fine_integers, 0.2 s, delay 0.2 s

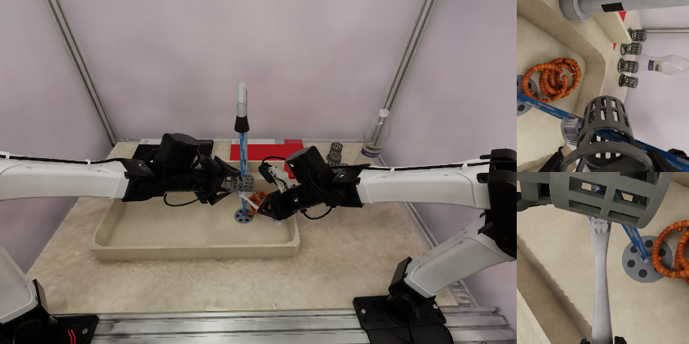R 228 -93 127, 31 67 -68, 65 -67 -37, 12. L 288 -10 175, 44 -74 -50, 25 -43 86, 57. Camera -199 -35 638, 75 -7 -66, -7 -100 2
22752,-9286,12737,-23179,-7403,-7195,1229,28825,-998,17483,20396,5577,3267,5711

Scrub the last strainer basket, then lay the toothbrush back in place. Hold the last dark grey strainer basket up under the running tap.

20592,-10420,12305,-22716,-8782,-7693,0,28825,-1017,17497,20455,5575,3253,1658
